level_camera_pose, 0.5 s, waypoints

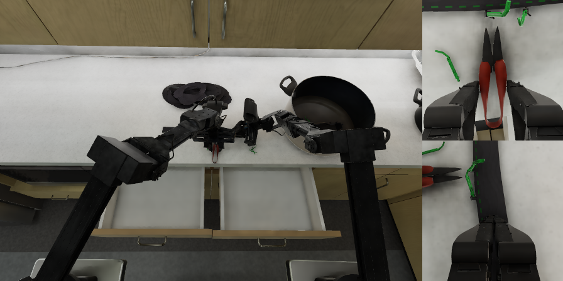R 93 749 430, -74 66 11, 16 0 99, 0. L 25 747 354, 12 99 -3, 99 -12 -9, 25. Camera 766, 1 89 46, 100 -1 0
R523687358426566511516500599000 L506687339512599497599488491025

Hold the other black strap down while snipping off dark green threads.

R524689356427567510515502599000 L506684340513599498599487491025
